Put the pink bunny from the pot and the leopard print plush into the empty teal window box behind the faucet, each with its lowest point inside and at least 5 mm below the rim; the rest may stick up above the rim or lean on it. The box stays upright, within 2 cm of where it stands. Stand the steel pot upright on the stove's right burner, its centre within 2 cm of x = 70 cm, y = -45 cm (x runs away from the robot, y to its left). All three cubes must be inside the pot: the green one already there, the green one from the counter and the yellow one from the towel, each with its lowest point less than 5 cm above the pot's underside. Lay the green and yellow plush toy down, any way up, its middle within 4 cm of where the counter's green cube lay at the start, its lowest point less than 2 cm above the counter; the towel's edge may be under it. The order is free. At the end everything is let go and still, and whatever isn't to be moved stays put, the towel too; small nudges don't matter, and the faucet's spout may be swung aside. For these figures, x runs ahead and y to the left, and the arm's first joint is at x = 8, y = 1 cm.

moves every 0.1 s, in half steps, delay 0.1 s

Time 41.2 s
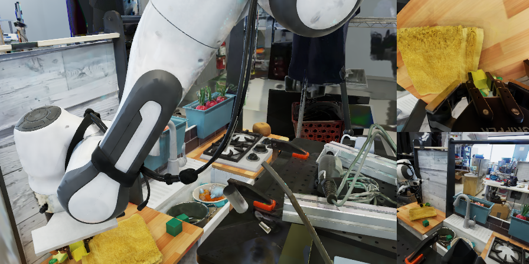C521 R436624389496597525412508453033e532489363

R534416485498500493490
R542454491499500491490
R545482496500500489490
R540492496499500491490
R535490494501498492490
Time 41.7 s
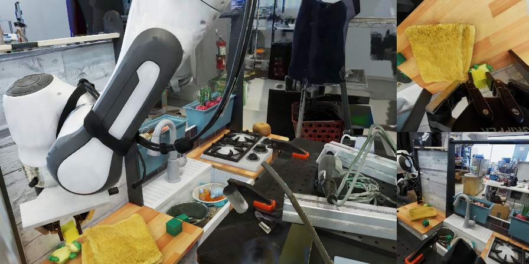C521 R435613388495597524412507454032e533480362

R528486494500498494490
R519486495
R512488498
R504494501
hold
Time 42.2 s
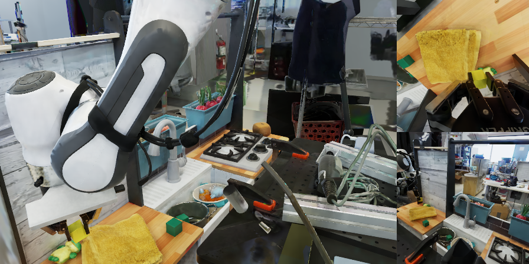C521 R439611387498597525412510454032e534477361

R499504504
R497506501
R496506500
R494504500
R494504500
R494504500
R494504500
R494504500
R513508520496504500490
R533512541493508502490
R553516562490510503490
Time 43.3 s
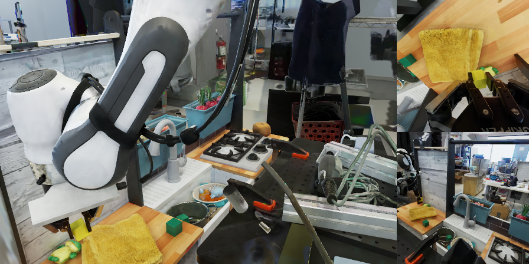C521 R441611389499597525412511454032e534476361

R550510554490508503490
R559504553488510502490
R562498546487510501490
R570498547484512502490
R558494532486508503490
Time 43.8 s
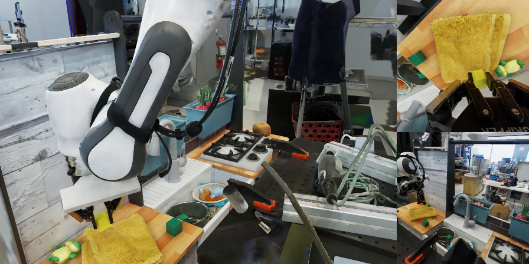C521 R449616402500598522409509459032e534474367

R560496534486510503490
R563496538484510502490
R569498544484510502490
R558496533486508503490
R558496538485510505490
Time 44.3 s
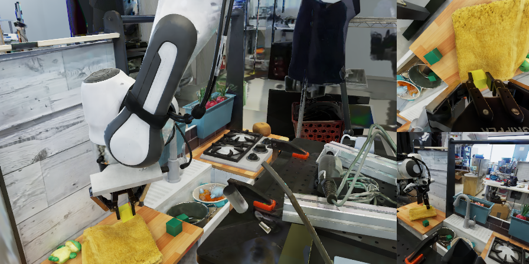C521 R460618413501599516407507464032e535470375

R560496539485510505490
R565496543485512505490
R553494534488510504490
R554494536488510504490
R556494537488510504490
